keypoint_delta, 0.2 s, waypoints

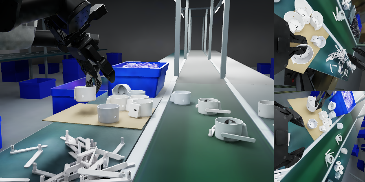R -101 134 900, 44 79 42, 64 5 -76, 92. L -177 213 1165, 20 78 -59, -94 -2 -35, 7. Camera 319, 0 18 98, 100 0 0

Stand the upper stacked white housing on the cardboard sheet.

R500500500500500500500500500 L486503497493502502481503495
